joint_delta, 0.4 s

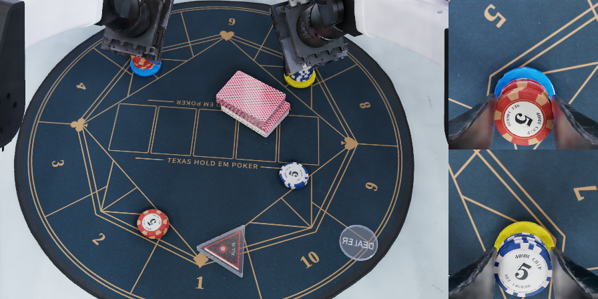R joints 23 136 108 -27 -1 0, 517 -79 29, 52 25 -82, 40 -92 -2, 39. L joints -15 132 100 -23 -1 1, 531 169 29, 57 -14 -81, -25 -97 -1, 40. Camera -127 16 731, 56 2 -83, 4 -100 0

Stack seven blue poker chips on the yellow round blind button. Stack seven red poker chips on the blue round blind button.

R501507501502501503461 L500506499503501501460
